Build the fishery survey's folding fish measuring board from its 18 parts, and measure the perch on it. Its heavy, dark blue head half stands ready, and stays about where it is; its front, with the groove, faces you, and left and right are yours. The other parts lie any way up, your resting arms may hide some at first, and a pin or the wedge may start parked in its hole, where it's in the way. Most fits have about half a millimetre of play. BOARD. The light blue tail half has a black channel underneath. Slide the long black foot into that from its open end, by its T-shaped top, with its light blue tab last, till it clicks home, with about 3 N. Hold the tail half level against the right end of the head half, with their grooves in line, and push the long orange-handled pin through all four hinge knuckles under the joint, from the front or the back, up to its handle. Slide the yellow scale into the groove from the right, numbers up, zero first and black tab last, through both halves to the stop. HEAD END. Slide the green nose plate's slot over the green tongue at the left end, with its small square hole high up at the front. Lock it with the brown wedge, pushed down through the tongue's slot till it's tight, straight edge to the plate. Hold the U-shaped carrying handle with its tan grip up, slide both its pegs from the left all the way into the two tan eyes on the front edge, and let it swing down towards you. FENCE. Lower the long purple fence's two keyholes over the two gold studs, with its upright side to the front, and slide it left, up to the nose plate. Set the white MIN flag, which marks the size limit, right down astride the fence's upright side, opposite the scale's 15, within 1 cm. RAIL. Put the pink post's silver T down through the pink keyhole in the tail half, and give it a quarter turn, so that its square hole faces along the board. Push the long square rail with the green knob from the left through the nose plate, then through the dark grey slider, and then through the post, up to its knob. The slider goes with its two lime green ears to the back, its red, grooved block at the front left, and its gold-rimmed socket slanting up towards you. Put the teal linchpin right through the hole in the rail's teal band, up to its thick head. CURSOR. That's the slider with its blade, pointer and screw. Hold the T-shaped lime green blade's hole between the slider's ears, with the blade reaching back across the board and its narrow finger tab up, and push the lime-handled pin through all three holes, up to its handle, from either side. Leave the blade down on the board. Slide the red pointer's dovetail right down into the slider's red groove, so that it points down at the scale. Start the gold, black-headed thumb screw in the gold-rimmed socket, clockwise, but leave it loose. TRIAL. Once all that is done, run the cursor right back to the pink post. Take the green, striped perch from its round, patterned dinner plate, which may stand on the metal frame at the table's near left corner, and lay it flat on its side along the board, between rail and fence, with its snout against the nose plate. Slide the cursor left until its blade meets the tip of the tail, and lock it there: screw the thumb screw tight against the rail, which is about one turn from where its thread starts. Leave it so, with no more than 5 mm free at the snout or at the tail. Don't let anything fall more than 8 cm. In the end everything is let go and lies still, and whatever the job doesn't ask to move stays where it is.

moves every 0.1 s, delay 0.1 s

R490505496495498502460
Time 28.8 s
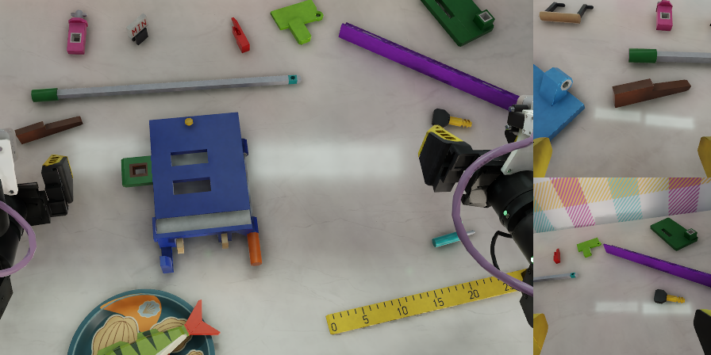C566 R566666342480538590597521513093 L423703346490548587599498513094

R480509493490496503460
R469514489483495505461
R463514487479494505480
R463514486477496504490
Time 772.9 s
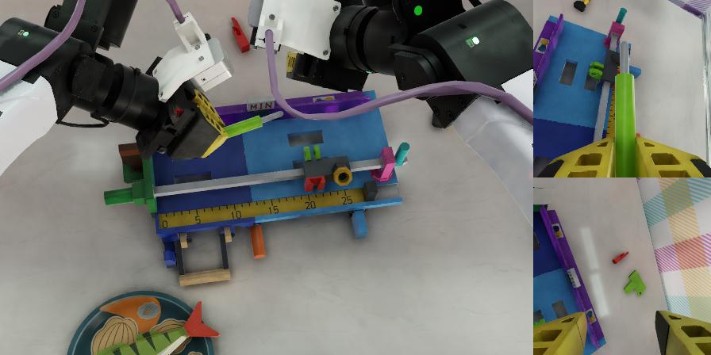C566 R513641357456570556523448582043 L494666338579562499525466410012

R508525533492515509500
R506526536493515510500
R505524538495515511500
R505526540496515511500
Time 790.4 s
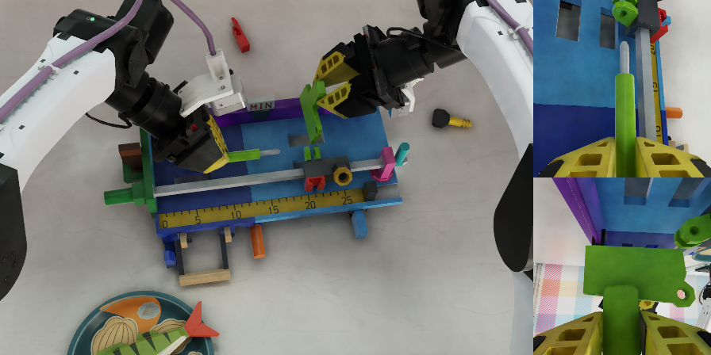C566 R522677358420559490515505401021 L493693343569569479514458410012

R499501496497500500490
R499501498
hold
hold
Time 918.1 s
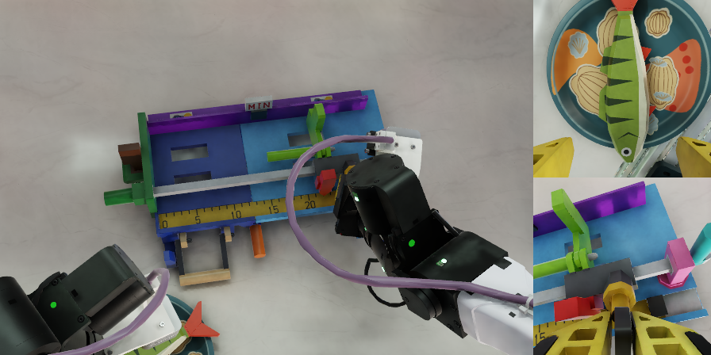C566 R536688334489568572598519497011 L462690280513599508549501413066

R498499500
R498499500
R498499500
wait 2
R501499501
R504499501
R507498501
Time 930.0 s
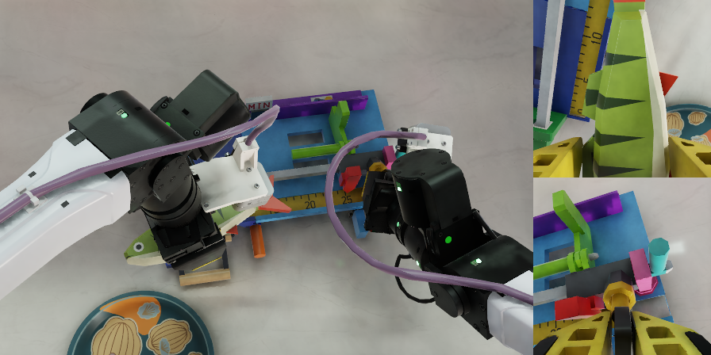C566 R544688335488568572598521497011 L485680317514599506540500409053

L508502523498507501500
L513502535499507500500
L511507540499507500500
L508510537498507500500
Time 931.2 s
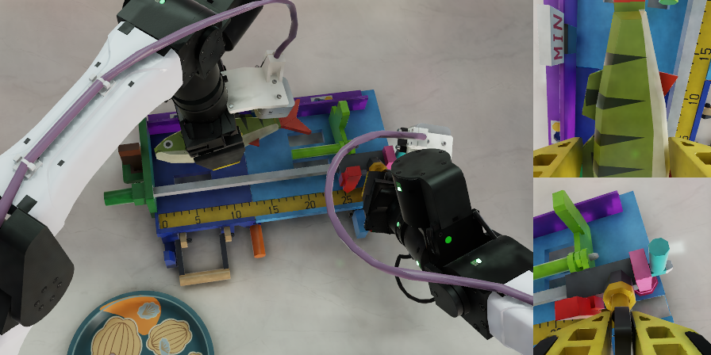C566 R544688335488568572598521497011 L491685348516599506526501403053

L500510502497503500500
L500511500497502501500
L500512499
L500513499
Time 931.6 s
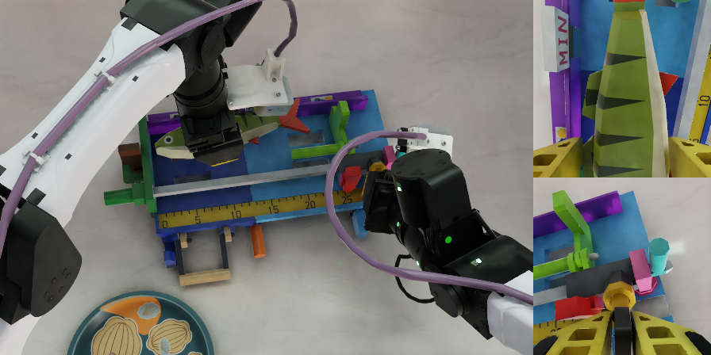C566 R544688335488568572598521497011 L491687350516599504524501403053

L500515499
L500515499498500502500
L500515499
L500514499
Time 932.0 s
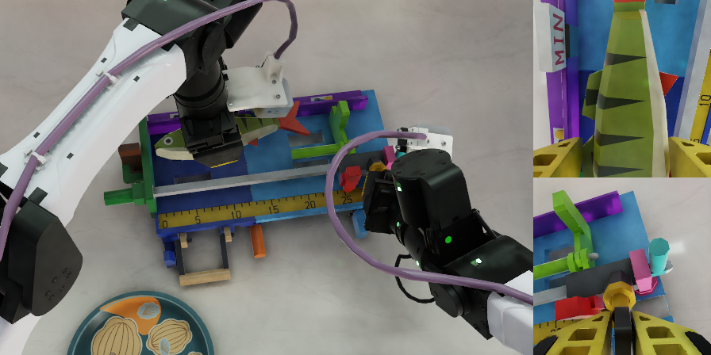C566 R544688335488568572598521497011 L491688350515599504523500403053

L500513499
L500513500
L500513500
L500512499
L500509500
L501503501
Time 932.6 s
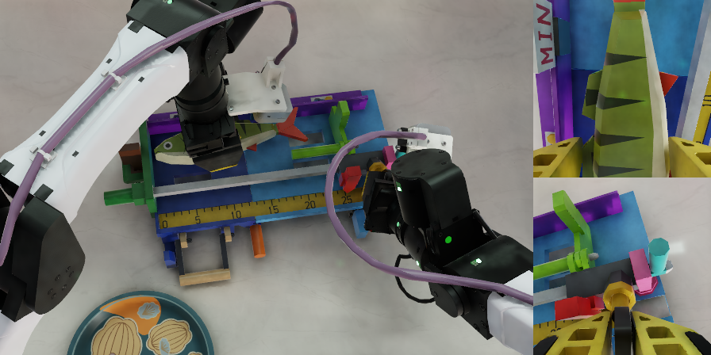C566 R544688335488568572598521497011 L490691349514599501523498403053

L502499502
L501499502
hold
hold
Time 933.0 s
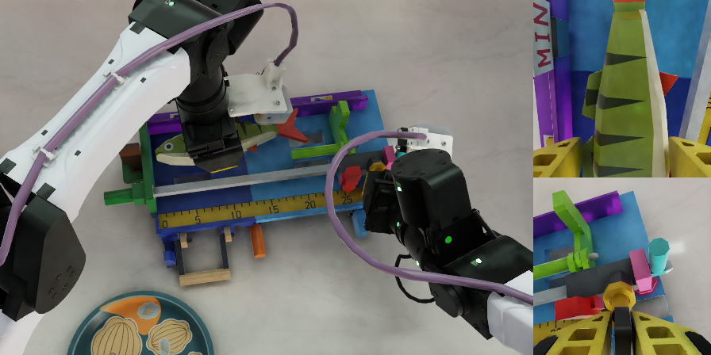C566 R544688335488568572598521497011 L491692349514599502523498403053

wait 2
L499503500
L498507500
L497510500500501501500
L498507501
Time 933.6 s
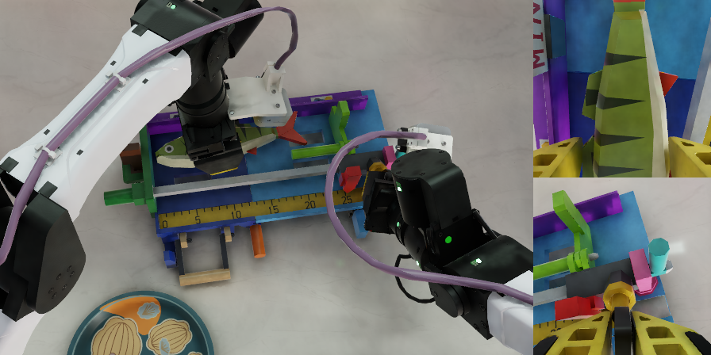C566 R544688335488568572598521497011 L490694349513599500523497403053

L499501503
L499502503502503500500
L498503502502505500500
L498502501502506500500
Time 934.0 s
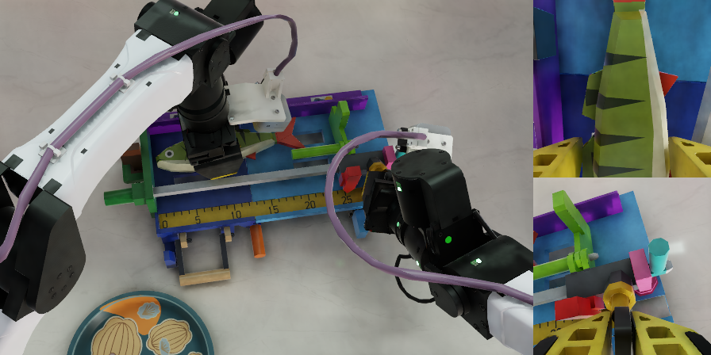C566 R544688335488568572598521497011 L490697349513599500523497403053

L497502501502508499500
L497500502503509498500
L497497502502508498500
L497495499501506498500
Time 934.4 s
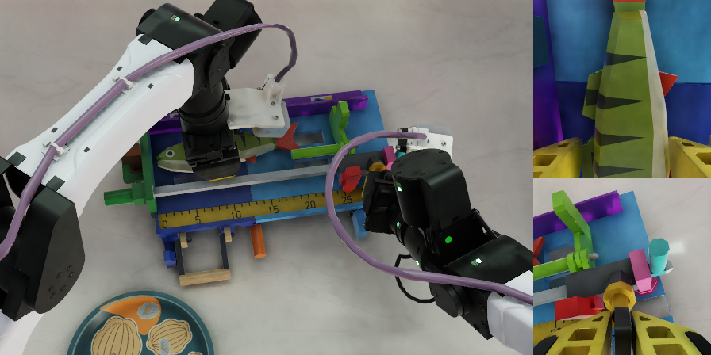C566 R544688335488568572598521497011 L490699350513599501518499402053

L497495498500504498500
L497495498500503498500
L497495498500503499500
L497495498500503499500
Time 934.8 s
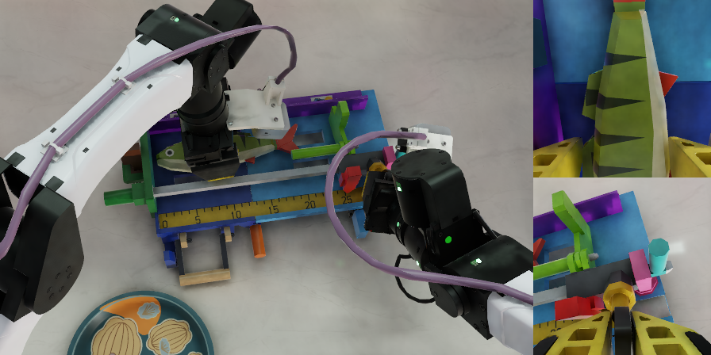C566 R544688335488568572598521497011 L490699350514599501516499401053

L497495498
L498495499
L498495500
L499495500
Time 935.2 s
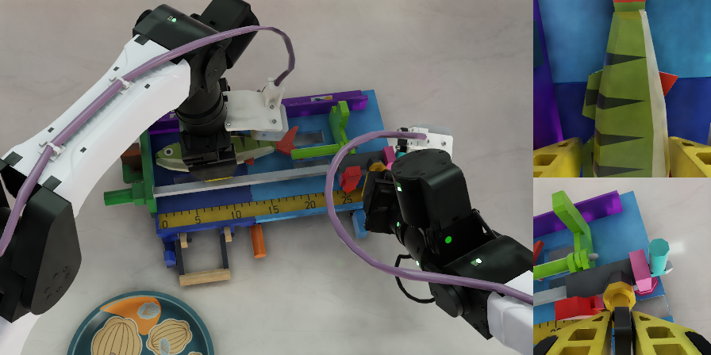C566 R544688335488568572598521497011 L490699350514599501513499401053

L499495500
L499496500
L499496500
L499496500
L499496500
L499496500
L499496500
L500496500
L500497499
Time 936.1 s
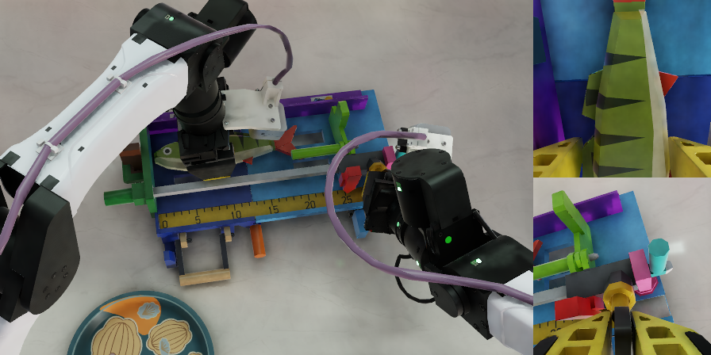C566 R544688335488568572598521497011 L490699350515599501513499401053

L501498499
L501498499
L501498499
L501498499
L501499499
L501499499
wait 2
L500500499500500499500
L498500499
L497502499501501498500
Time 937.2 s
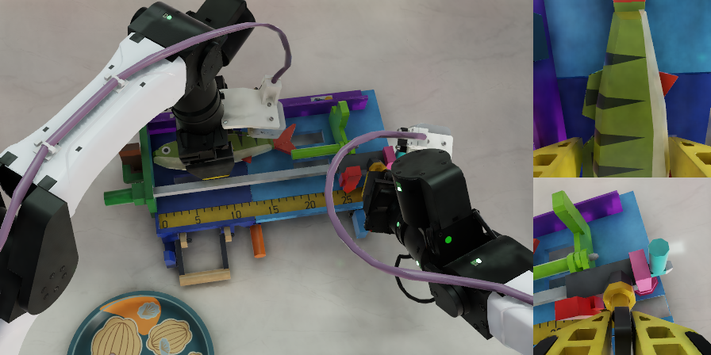C566 R544688335488568572598521497011 L489698350515599501513499401053

L498503500501501498500
L500504502501501497500
L500505503
L500505503
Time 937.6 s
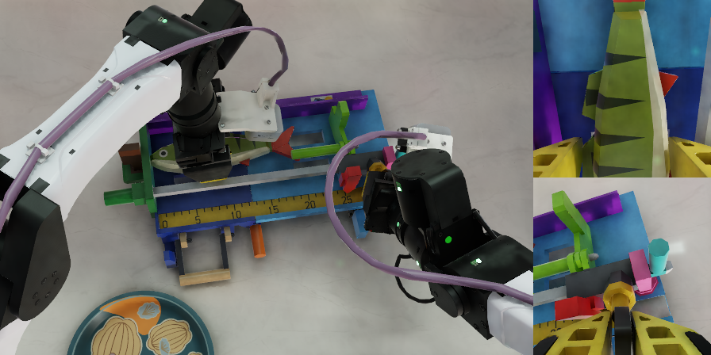C566 R544688335488568572598521497011 L489698348516599501513499401053

L500505503
L500505503
L500504503
L500503503
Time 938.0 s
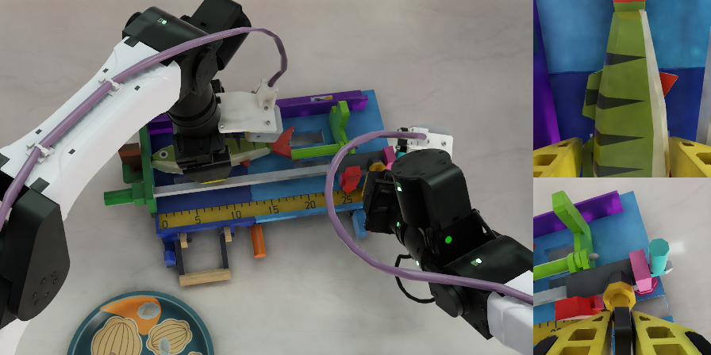C566 R544688335488568572598521497011 L489698348516599501513499401053

L500502502
L500502502
L500501501
hold
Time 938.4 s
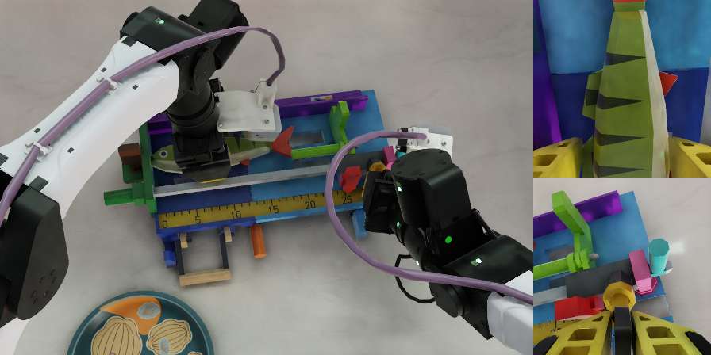C566 R544688335488568572598521497011 L489698349517598501513499401053

hold
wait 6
L499502501500500501508
L499503502
L500503502501500501514
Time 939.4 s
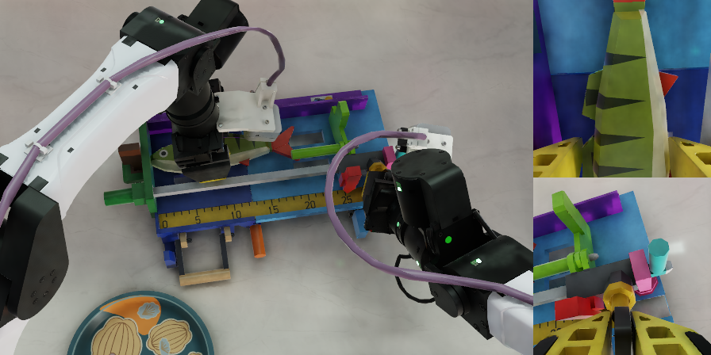C566 R544688335488568572598521497011 L489698349517598501512499401053

L500503502501500501507
L500503501
L500505499
L500505499
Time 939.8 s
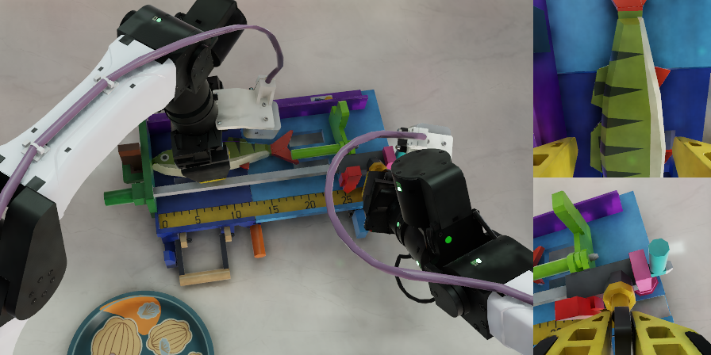C566 R544688335488568572598521497011 L488698349518598502512500401061

L500505499
L500505500
L500505500
L501505499
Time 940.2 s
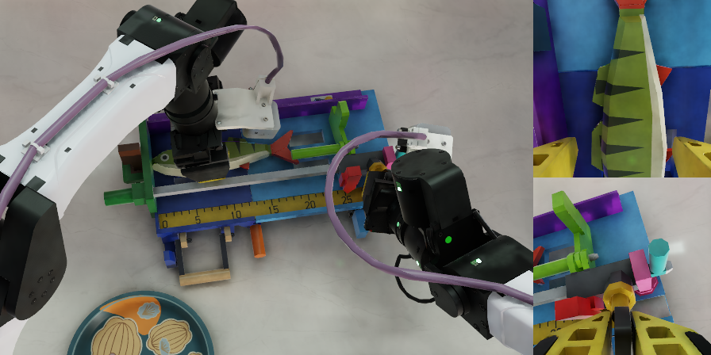C566 R544688335488568572598521497011 L488698350517598503513500401061

L501504499
L501504499
L500504499
L500504500
L500504500
L500504500
L501503500
L500503500
L500503500
L500503500
L501503500
L500503500
L500503500
L500503500
L500503499
L500503499
L500493499
L499484499
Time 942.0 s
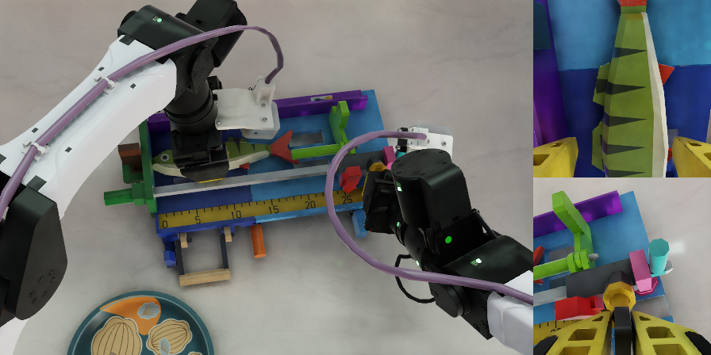C566 R544688335488568572598521497011 L488698350517599502513500401060

L499471499
L499459498
L487452499503493497500
L471453496503486497500
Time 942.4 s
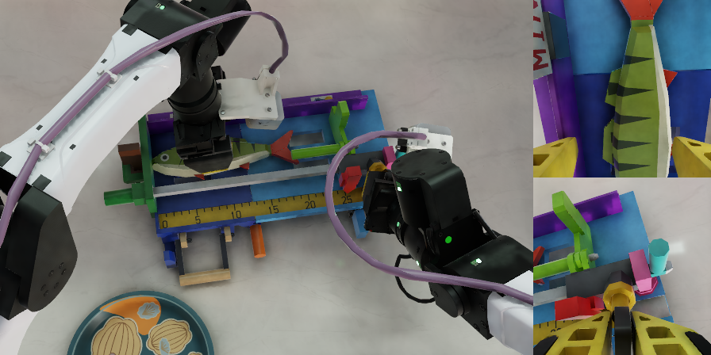C566 R544688335488568572598521497011 L489694352517598503513501401060

L459456492502479496500
L453445495506474494500
L456437498511473491500
L460437499514473490500
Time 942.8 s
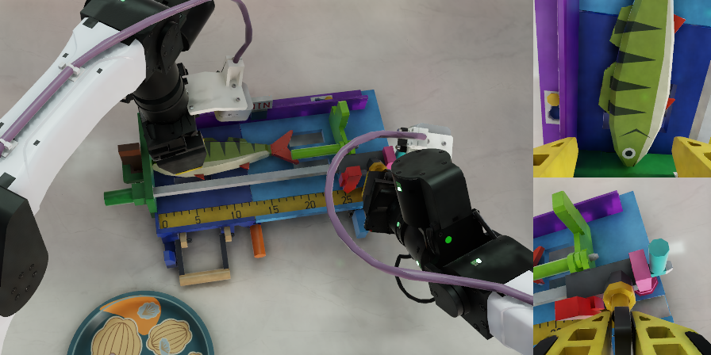C566 R544688335488568572598521497011 L477691349515599501530496405060

L463444497515473490500
L463451496514473490500
L463456494514473490500
L463457494515473490500
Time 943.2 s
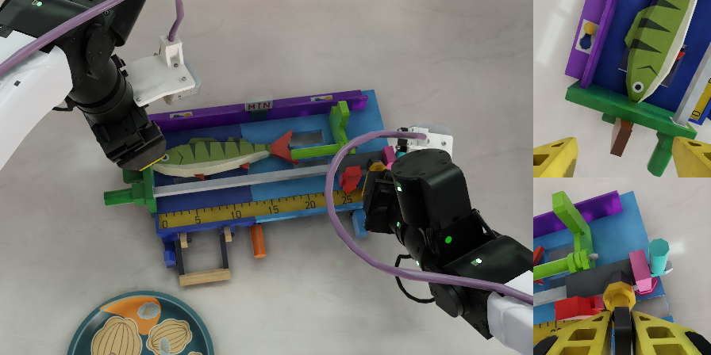C566 R544688335488568572598521497011 L464682346518598511553500415060

L463459491516473490500
L464460490516473490500
L464463488516473490500
L466466489517473490500
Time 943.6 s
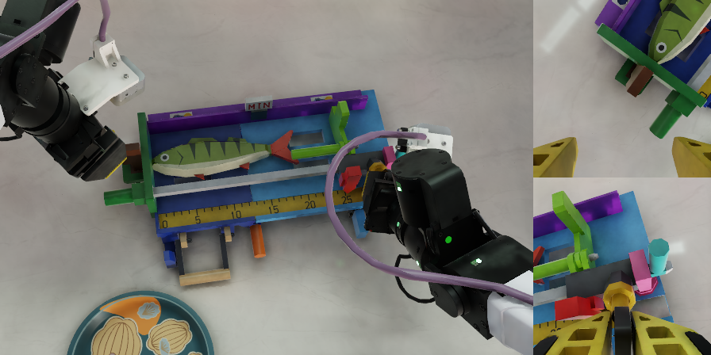C566 R544688335488568572598521497011 L452678341519596521572501431060

L477470493515480492500
L481472494515482493500
L483474496515484493500
L481477493513484493500
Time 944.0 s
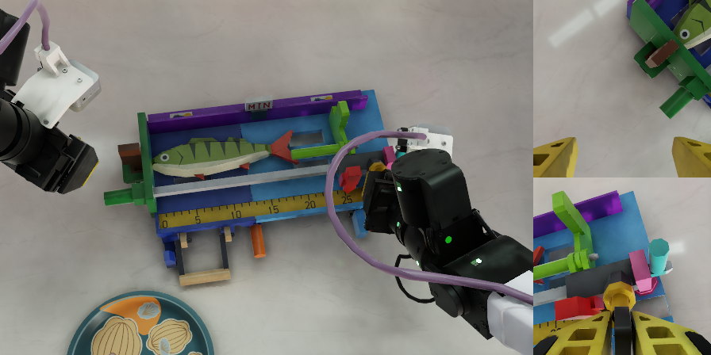C566 R544688335488568572598521497011 L445677336518594530584501446060

L483474495514486494500
L487474498514488495500
L490476498513490495500
L490477498512490496500
